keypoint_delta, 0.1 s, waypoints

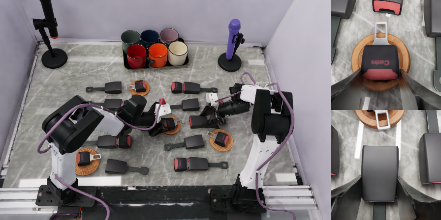R 213 933 483, -88 48 -7, -9 0 100, 49. L 56 929 461, 87 43 22, 24 0 -97, 50. Camera 963, 5 87 49, 100 -6 0

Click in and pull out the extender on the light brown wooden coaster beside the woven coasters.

R498480501498501544505502456 L501482499488501545508501463
